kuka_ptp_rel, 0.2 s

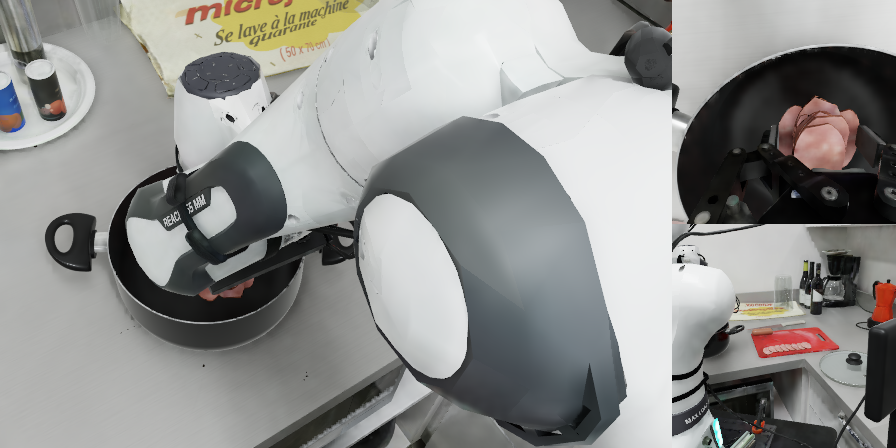R joints 11 18 13 -132 -9 150 6, 476 228 75, 0 2 -100, -44 90 2, 75. Camera 9 199 857, 57 -12 -81, -6 -99 10

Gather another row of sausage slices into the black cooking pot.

PTP_REL {A1 0.48, A2 1.79, A3 -0.66, A4 0.18, A5 -0.75, A6 1.55, A7 0.55}
GRIP(36.4)
